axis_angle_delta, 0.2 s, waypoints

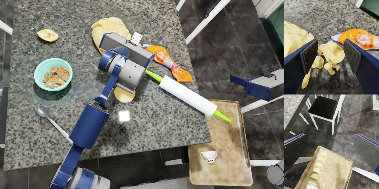R 561 -291 62, 63 16 -76, 25 -97 0, 84. L 708 88 65, 59 -40 -70, -59 -81 -3, 46. Camera 290 222 695, 34 -18 -92, -15 -98 13

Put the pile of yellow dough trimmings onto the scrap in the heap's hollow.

right position: 0.1 -0.1 0.2; rotation: -0.50 -0.66 -0.56 0.3; gripper: 8.4
left position: 0.0 0.0 1.1; rotation: 0.13 -0.13 0.98 7.6; gripper: 4.3
